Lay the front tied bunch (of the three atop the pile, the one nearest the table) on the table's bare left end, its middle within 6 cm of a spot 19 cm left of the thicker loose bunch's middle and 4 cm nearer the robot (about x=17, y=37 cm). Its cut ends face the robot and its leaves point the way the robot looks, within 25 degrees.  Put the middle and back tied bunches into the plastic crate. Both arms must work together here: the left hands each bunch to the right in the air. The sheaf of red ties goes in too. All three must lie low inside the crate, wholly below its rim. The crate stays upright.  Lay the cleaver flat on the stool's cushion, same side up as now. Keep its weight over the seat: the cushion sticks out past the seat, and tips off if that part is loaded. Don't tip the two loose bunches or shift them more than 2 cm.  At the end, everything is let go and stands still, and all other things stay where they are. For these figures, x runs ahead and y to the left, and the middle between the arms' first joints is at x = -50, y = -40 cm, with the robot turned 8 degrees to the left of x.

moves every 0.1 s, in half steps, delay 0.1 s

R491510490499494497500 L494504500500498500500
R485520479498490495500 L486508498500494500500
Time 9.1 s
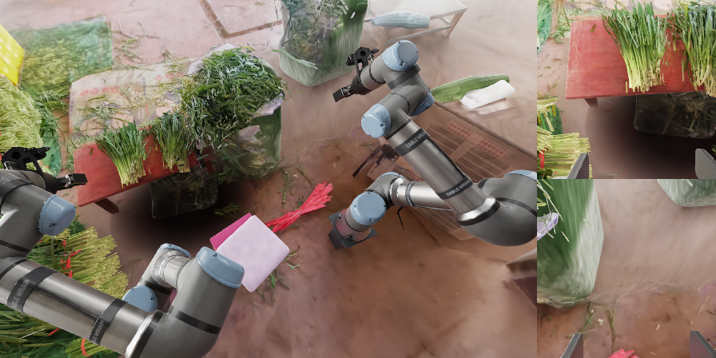C561 R574675432482587546592498538088 L347676339482588545593501536088

R465550450495476485500 L466522494499486497500
R445574425494462478500 L447534491499478497500
R427600400491450470500 L421550486497466497500
R413618383489440465500 L402562485496458494500
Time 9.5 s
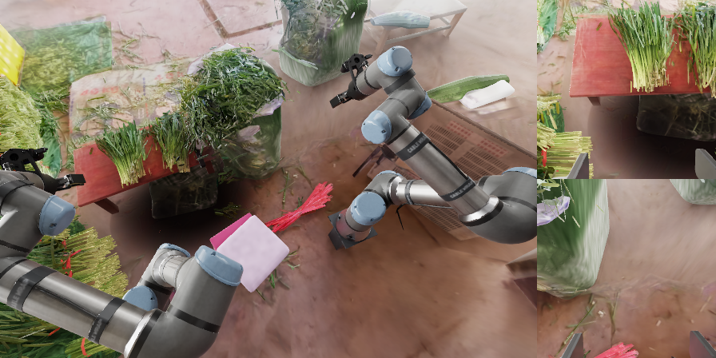C561 R570680427483589543589495546088 L343678339480588544591500541088

R407630372488434462500 L386572482496452494500
R403636366488432462500 L376580480496448494500
R402638363488430460500 L370584478496446494500
R402638361488430460500 L369586477496444494500
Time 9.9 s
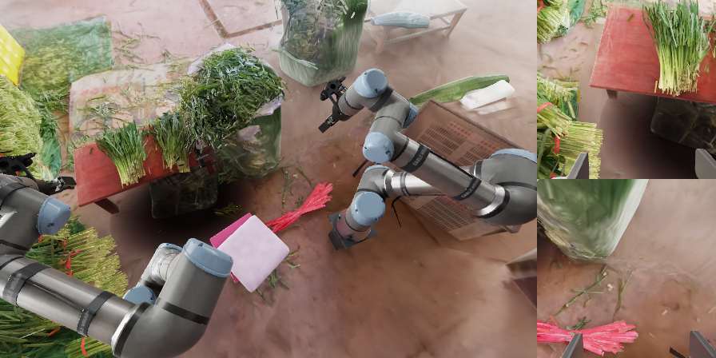C561 R559695412486593534572486568088 L331685337475589538582499557088

R402640361487430460500 L369588477496444494500
R403640359487430460500 L370590478494442493500
R406646363487428458500 L372594479494442493500
R409652366487428458500 L374598479495442491500
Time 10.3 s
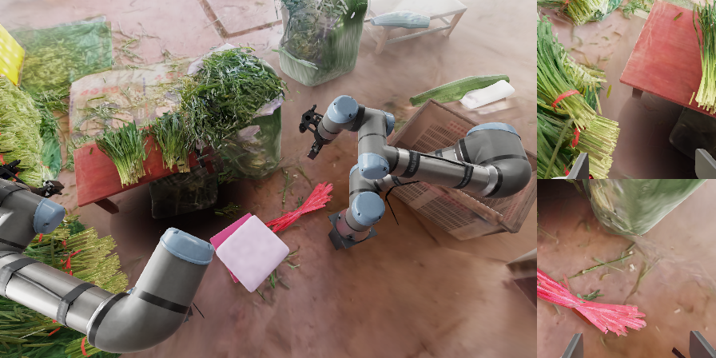C561 R545714393495597525542480588088 L313697334468591528564498577088

R417664378487426458500 L378602481497442492500
R424674388487426458500 L381604483497442492500
R438686404487426460500 L385608484496442494500
R452698419485428459500 L387612485496444494500
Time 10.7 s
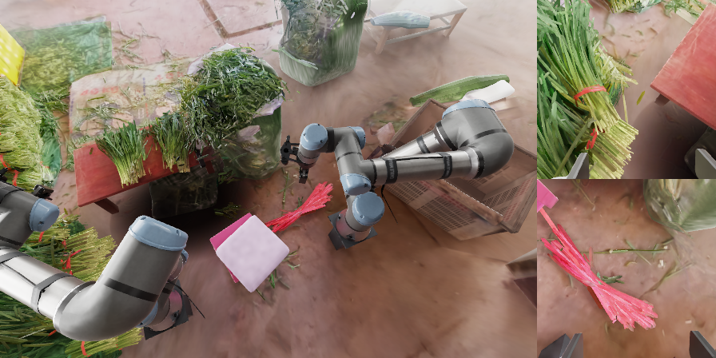C561 R536731381504598520514480597088 L300707332466592520547498588088

R467706438487430460493 L391614485496444494500
R483714454487432460493 L397616487496444494500
R497718475488434462489 L407606489496450494500
R509720489487438464489 L417598491496454494500
